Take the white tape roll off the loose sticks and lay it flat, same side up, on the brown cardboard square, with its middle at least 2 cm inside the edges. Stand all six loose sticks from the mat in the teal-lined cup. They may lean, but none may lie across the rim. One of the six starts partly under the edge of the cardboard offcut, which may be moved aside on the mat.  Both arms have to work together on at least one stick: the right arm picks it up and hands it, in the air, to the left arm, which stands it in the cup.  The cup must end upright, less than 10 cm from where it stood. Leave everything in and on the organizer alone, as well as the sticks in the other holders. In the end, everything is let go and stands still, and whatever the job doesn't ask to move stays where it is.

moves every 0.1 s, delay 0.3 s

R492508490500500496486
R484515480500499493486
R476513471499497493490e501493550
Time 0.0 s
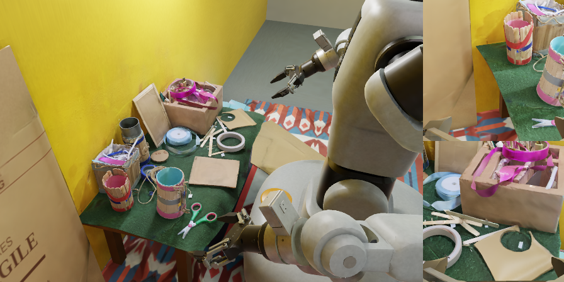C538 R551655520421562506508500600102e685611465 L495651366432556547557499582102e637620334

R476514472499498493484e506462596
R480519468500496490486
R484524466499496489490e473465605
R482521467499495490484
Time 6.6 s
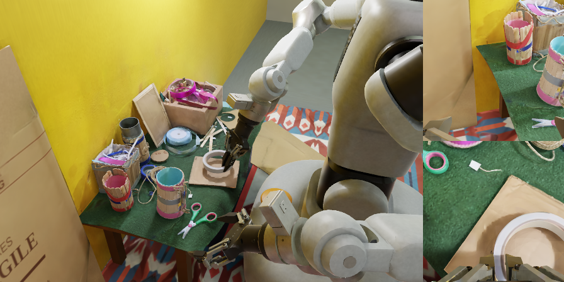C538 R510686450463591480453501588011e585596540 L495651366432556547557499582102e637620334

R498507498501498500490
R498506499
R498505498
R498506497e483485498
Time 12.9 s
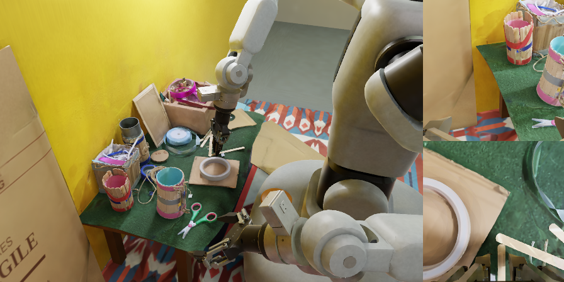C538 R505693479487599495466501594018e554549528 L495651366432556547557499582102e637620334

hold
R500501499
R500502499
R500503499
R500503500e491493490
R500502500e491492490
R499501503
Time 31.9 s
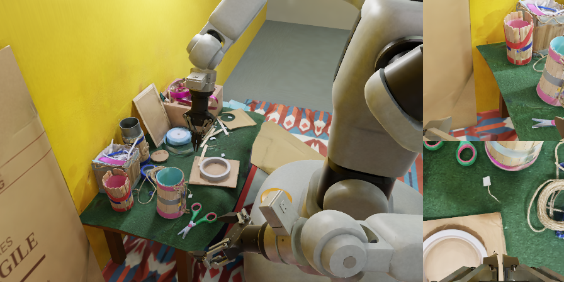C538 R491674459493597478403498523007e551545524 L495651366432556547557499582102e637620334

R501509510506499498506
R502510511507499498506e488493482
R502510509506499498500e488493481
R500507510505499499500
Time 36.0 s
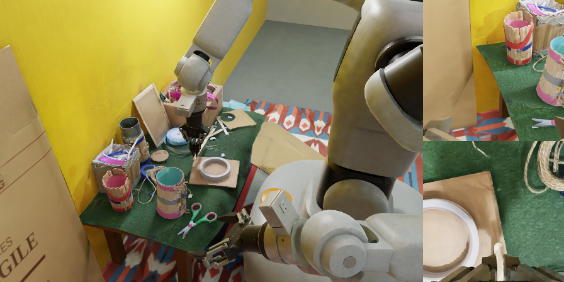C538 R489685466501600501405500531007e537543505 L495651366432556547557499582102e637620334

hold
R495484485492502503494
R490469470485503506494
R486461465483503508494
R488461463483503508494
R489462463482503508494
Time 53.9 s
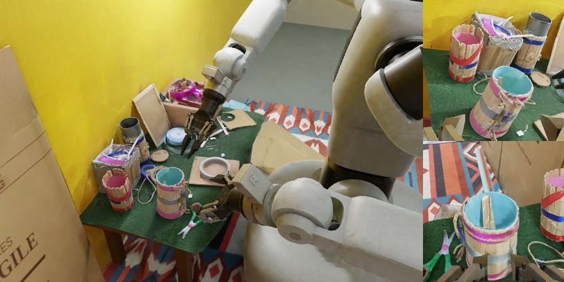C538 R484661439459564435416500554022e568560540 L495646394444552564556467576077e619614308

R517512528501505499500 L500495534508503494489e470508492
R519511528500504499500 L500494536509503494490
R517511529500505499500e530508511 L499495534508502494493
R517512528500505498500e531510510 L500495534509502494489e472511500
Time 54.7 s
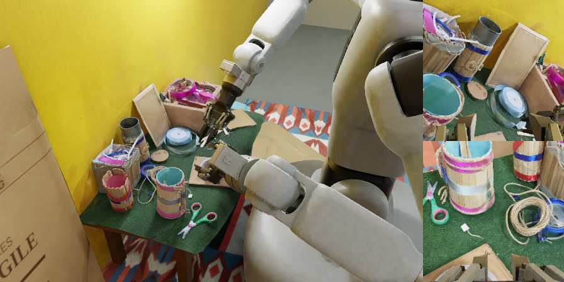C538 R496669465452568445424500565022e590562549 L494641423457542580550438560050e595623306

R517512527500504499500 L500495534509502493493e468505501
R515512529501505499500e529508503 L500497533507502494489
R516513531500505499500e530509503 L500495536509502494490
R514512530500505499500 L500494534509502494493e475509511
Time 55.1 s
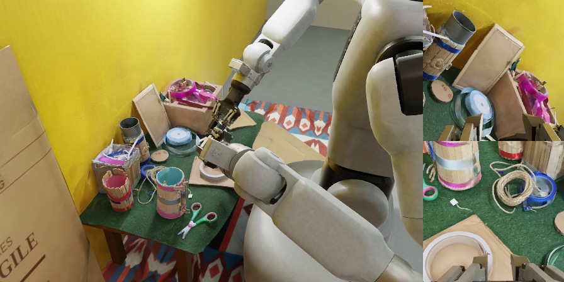C538 R501672475449568447428500569022e599563551 L494638435462536586546427551041e587628309

R512512531501504499500 L499498519505501496500e475495494
R512512531500503499500 L500502505
R511513532 L501502501
R509514533 Le486487486
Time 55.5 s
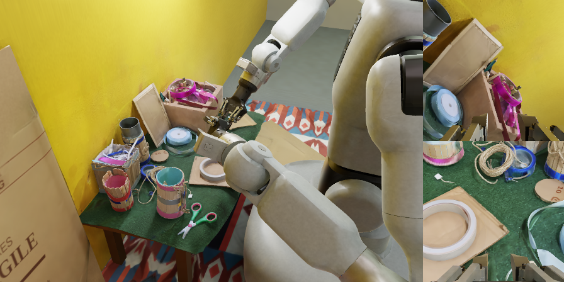C538 R507677488447569451433500574022e610565552 L494636448467528590540418540031e577631312

R506513533501501499500e509506500 Le482483483
R505513532e508506500 L502502500
R502507519
R501506516501500499500
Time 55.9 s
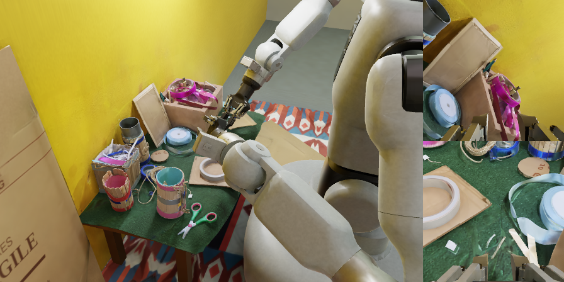C538 R510681499446570452434500575022e614565552 L494636448467528590540418540031e573629309

R501506515 Le486487488
R500506515 Le485486488
R501505511500499500500
R501504508
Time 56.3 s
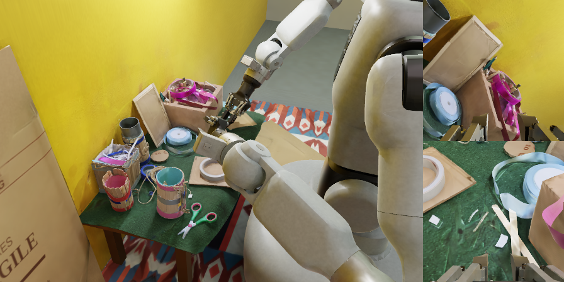C538 R511684508447571453434500575022e615567552 L494636448468528590540418540031e571627307

R501504507
R501504505
R501504504 Le491492494
R501503504500499499500 Le492492494
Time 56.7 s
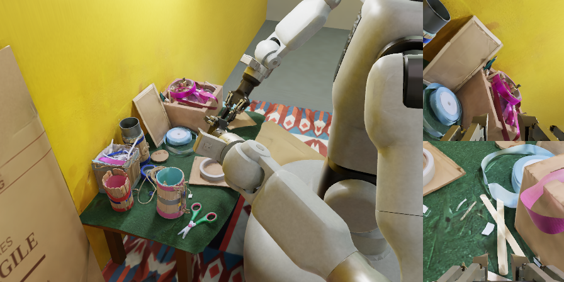C538 R511686513447571453434500575022e615567552 L494636448468528590540418540031e568624305

R501503504
R500502503
hold
hold
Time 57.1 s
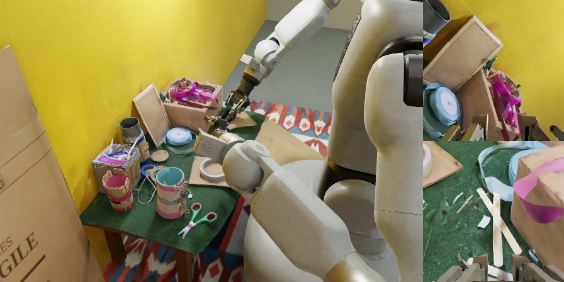C538 R512687515448571453433500574022e614567552 L494636448468528590540418540031e567623304

R500501498
R500501498
hold
hold
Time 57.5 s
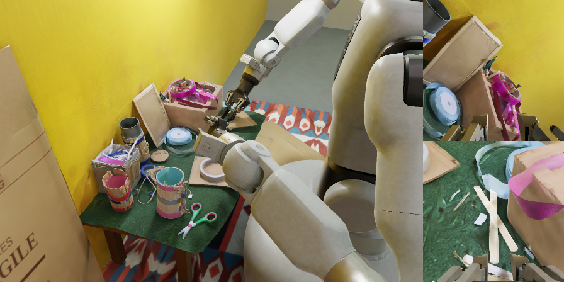C538 R512687516448571453433500574022e614568552 L494636448468528590540418540031e567622303

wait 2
R497504496500500500495
R495508493500500500495
R495508492
R496507495
R496505497
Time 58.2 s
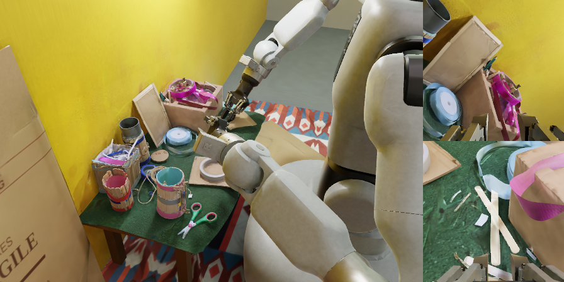C538 R511689514448571453433500574019e612568552 L494636448468528590540418540031e566622303

R497504498
R498504499
R498505499
R498504499
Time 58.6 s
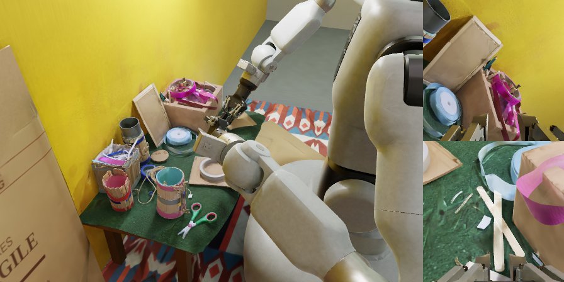C538 R509691512448571453433501574018e609569552 L494636448468528590540418540031e566622303

R499504500
R499504501
R499503501
R500502501
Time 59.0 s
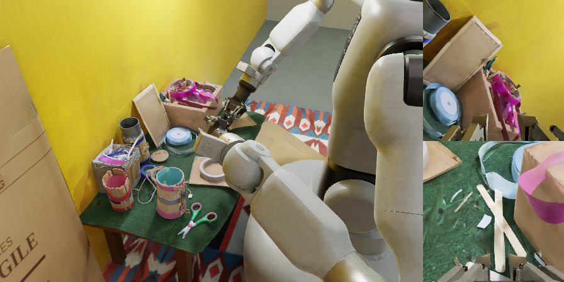C538 R509693512448571453433501574018e608570551 L494636448468528590540418540031e566622303

R501502501
R501502501
R501502501
R501502501
R501502501
R501502501
R501502501
R501502501
R501502501
R501502501
R501502501
R501502501501500500494
R501502501501500500494
R501502501501500499495
R501502501
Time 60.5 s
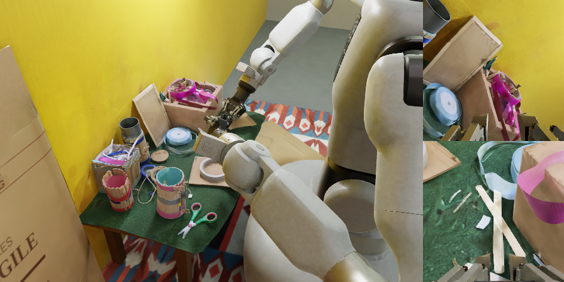C538 R508693512448571452433500574017e607571551 L494636448468528590540418540031e566622303

R501502502
R501502502
R501502502
R501502502
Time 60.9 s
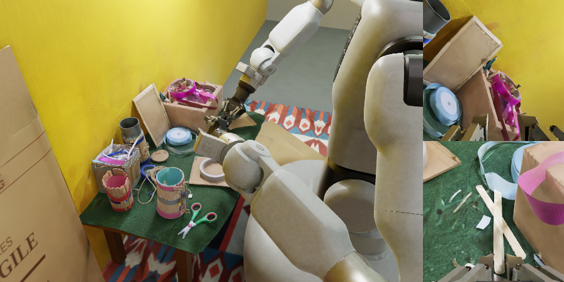C538 R508693511448571453433500574013e607571551 L494636448468528590540418540031e566622303

R501502502
R501502502500500500488
R501502502500500500488
R501502502500500500494
R501501501501501499494
R501501501501501499494
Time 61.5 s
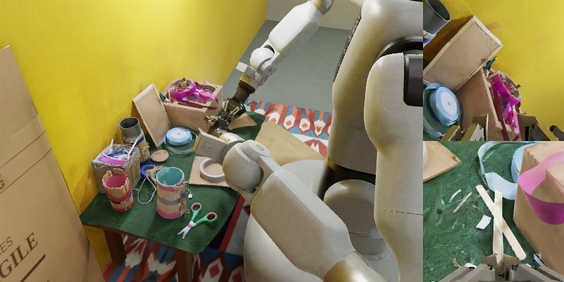C538 R508693511448571452433500574007e607571551 L494636448468528590540418540031e566622303

R503497502
R505494503501500499494
R511492506502500498494
R513491506
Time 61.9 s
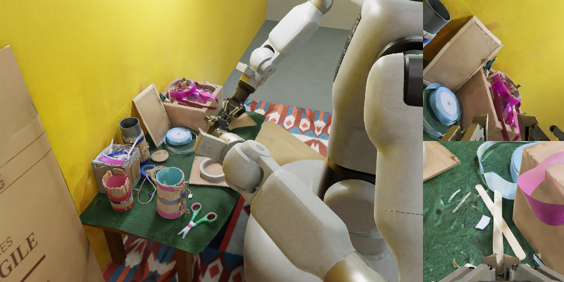C538 R508693512448572453433500574007e607570551 L494636448468528590540418540031e566622303

R512491506501499500494
R507494503
R503484498498500502494
R506476494496500504494
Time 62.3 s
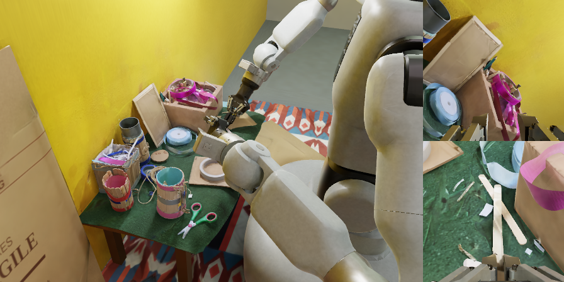C538 R514691515451575456433500574007e613568552 L494636448468528590540418540031e566622303

R503482496497500504494
R499491497
R497495498
R497495498
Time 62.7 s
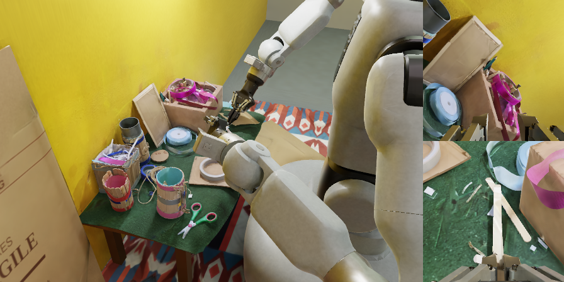C538 R517687515449573454433501575007e618566552 L494636448468528590540418540031e566622303

R497495499
R497495499
R498497499
R499498499
hold
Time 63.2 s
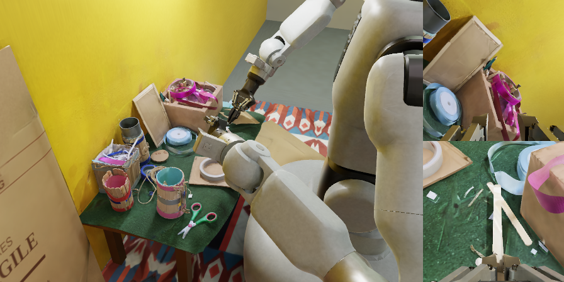C538 R517686514448572453433500574007e619566552 L494636448468528590540418540031e566622303

hold
hold
hold
R495487482495499505494
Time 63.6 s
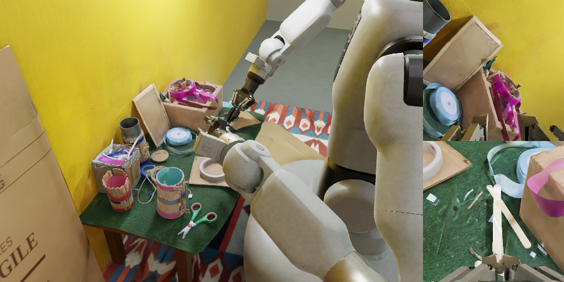C538 R516685514448571453433500574007e619566552 L494636448468528590540418540031e566622303

R490474463490499510494
R490471454488499511494
R492472454488498511494
R492471454488498511494
R491471453488498511494e499512499
R491471452488498511494e496515499
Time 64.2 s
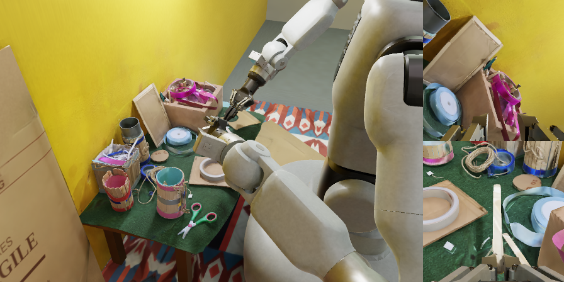C538 R511673498439554442431500573007e620567551 L494636448468528590540418540031e566622303

R491472453488499511494
R492472452488498511494
R491471452488498511494
R495485470493499506494
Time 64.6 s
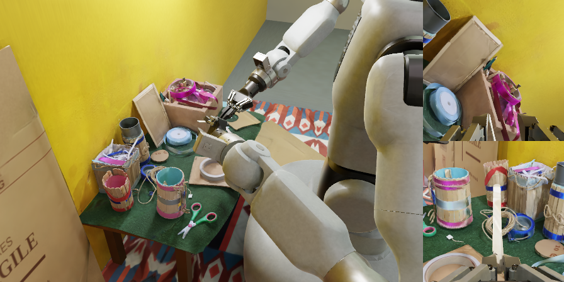C538 R507661483433535435430500572007e619571551 L494636448468528590540418540031e566622303

R501498488e501509499
R501502500e505506499
hold
R501502500
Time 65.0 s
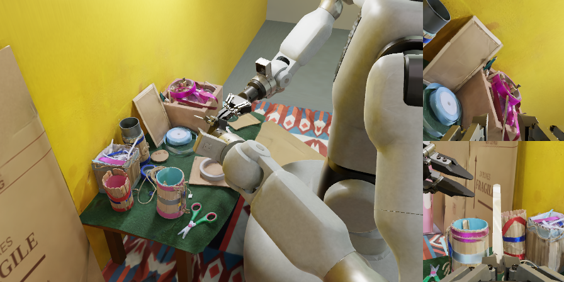C538 R504652468431518430429500570007e613575551 L494636448468528590540418540031e566622303

R501502500
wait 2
L496501509499500501494
L494503516498500501494
L495502518
L497501511
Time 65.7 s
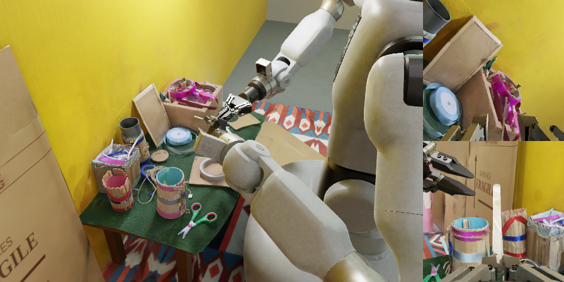C538 R504652468431518430429500570007e615576551 L494637449467529590541418541029e565623305

L497501509500500501494
L497502509499500501495
L498502509e491503506
L498501508e491501504
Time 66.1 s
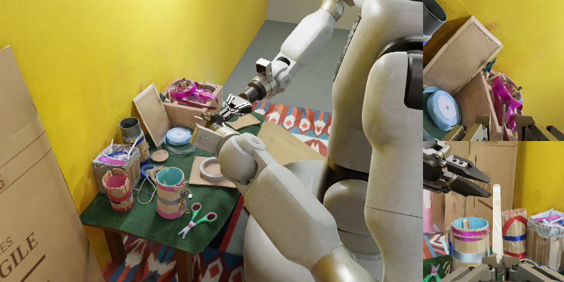C538 R504652468431518430429500570007e615576551 L492637454467529590541419542025e563627309

L498502507
L498502506499500501500
L498501506
L498501507
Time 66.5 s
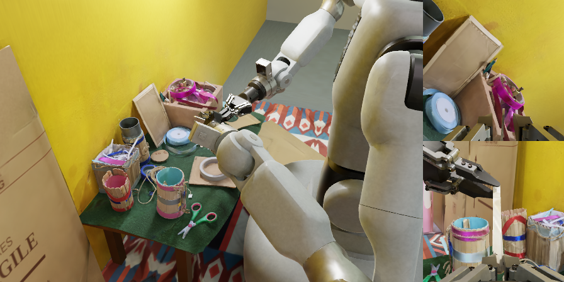C538 R504652468431518430429500570007e615576551 L491638457467530590542420542021e560629311

L499501504500500500479
L500501502500500500479
L501501501500500500488
L501500501
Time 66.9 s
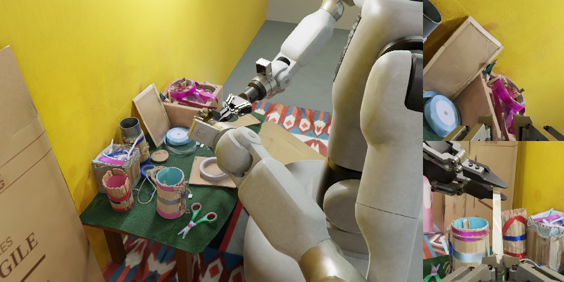C538 R504652468431518430429500570007e615576551 L490638459467530589542420543017e559630314

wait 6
R500500500500499500517
R500500500500499500517
R499500500500500500514
hold
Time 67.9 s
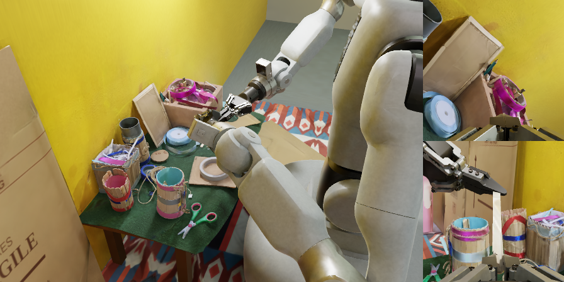C538 R504652468431518430429500570008e615576551 L490638460466530589542420543001e559630314

R500499498
R500499498
hold
R498506504506498496500 L494498490495500506500
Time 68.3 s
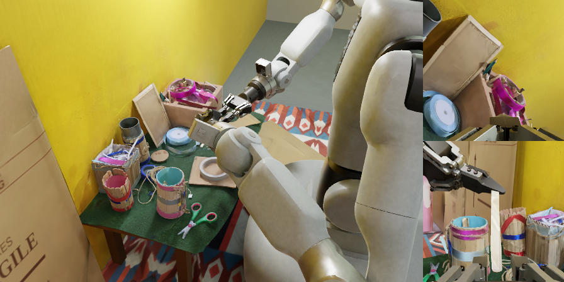C538 R504653469431519430429500570023e614576551 L490638460467530589542420543001e558630314

R497513509512497492500 L488495480490500512500
R495511514515497492500 L484492475488500515500
R494510514515496491500 L484490476488500515500
R494509513514496491500 L484491476488500515500
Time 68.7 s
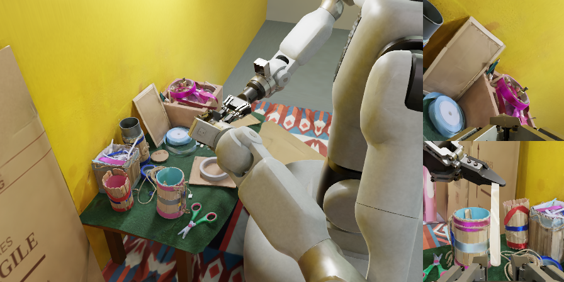C538 R504655469433526430428500569023e614575551 L489638457465533588546425546001e558628312

R493509513514496492500 L485491476488501516500e488473480
R494511512515496492500 L485492475488501515500e488470480
R493510512515496492500e490500500 L485492476488500515500
R493510511515496491500e487501500 L485492475488500515500
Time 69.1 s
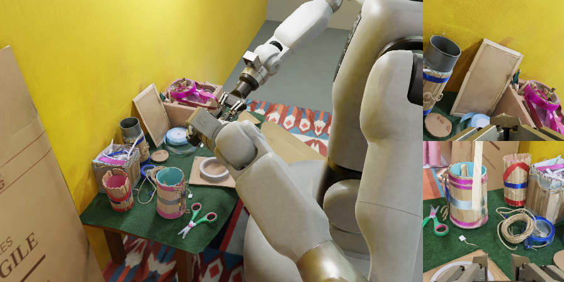C538 R503662475443550435424497564023e614571551 L483635447458539582561445557001e554620305

R493511511514496491500 L485492473488501514500
R494512511514496491500 L483493469491500511500
R493512513514497492500 L482494467494500509500
R495507508509498495500 L488497477496500505500
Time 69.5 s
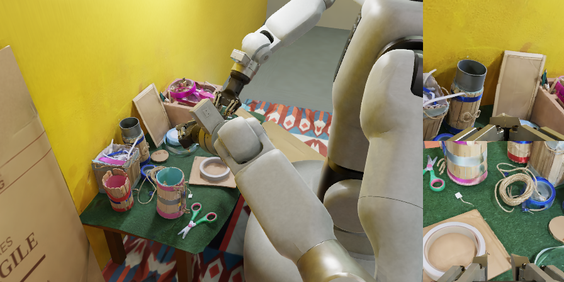C538 R502668480455571445419494559023e609570551 L477633437450543575570470564001e551609298

R496509509509497494500 L488503478498499502500
R497514513513496491500 L487506476
R493514513515496491500 L489520482
R494513513515496491500 L495530494
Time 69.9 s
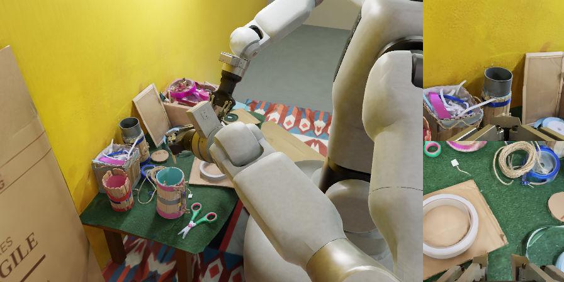C538 R501673484467585458416494554023e598568550 L472631427446543573573481565001e552596291

R495514514515496491500 L502536502
R494515514515496491500 L502536503
R495514513514497491500 L501533503
R496512512512497492500e462485482 L501528502
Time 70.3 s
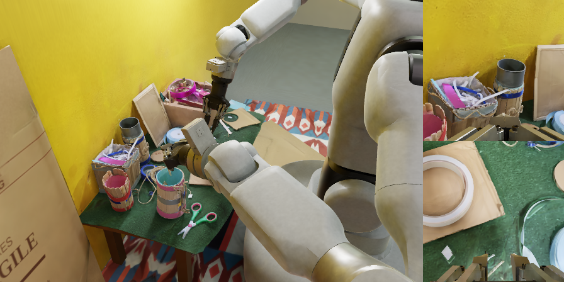C538 R499678488480594473412495548023e586566548 L470639423445543572573483566001e554594289

R496509511509498494500e467482482 L500523500
R497505510506499497500 L500514500
R498505509506499498500 L499511499
R499506507506499497500 L499510500
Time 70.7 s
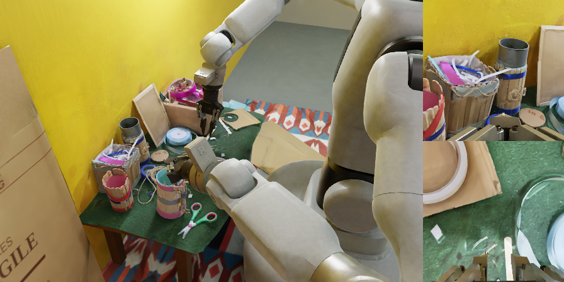C538 R498683492494599490410499543023e570562541 L470651424445543572573482566001e555602292

R498505506505499497500 L500512500e505510504
R498504508504499497500 L500510500e505509503
R499504507504499498500e484486487 L498507499
R499503505504499498500e483483485 L497506498
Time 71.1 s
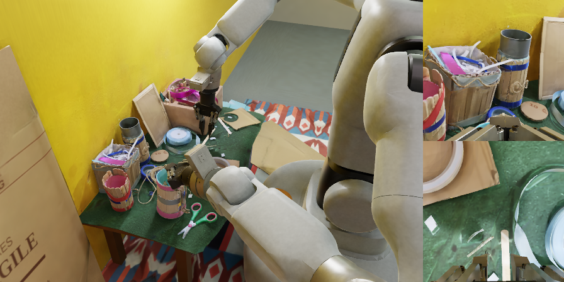C538 R497685494498600497409499541023e562558536 L471656424446543572573482566001e556604293

R499502507504499498500 L499506499
R498503507503500498500 L500507500
R499503505503500499500e487488487 L500506500
R500502504e490488489 L499504500500500500515
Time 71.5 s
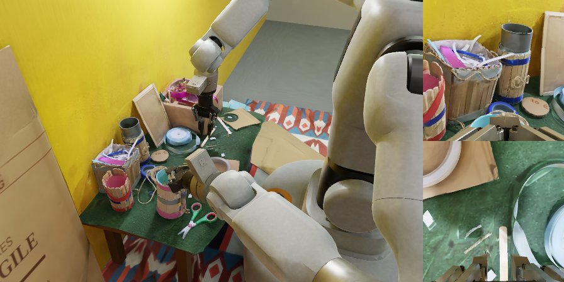C538 R497686495501600502408500540023e557553531 L470658424445543572573482566001e557606294

R500500506 L499502499500500500515
R501501503 L499500499500500500512
hold
hold
